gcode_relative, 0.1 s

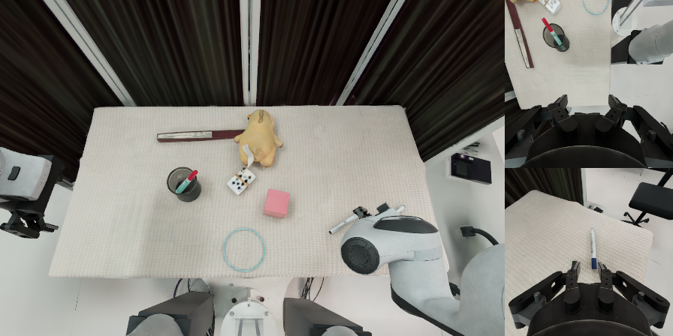R 351 -349 71, 34 -48 -81, -83 -56 -1, 38. L 305 418 303, -4 0 -100, -100 -1 4, 85. Camera 207 16 848, 36 1 -93, 6 -100 2

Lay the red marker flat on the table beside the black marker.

T1 G91 G1 X2.1 Y12.7 Z3.1 A0.6 B0.4 C-0.2 S38.0
